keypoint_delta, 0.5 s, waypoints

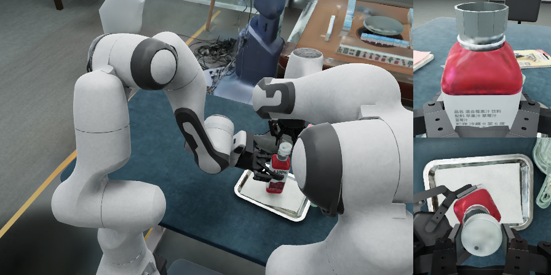R 249 769 733, 1 100 0, 84 -1 -55, 38. L 243 891 739, 93 34 -10, -11 0 -99, 55. Camera 1012, 0 71 71, 100 0 0

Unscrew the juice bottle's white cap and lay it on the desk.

R499500504528500480465501522 L500500500504500540496500460
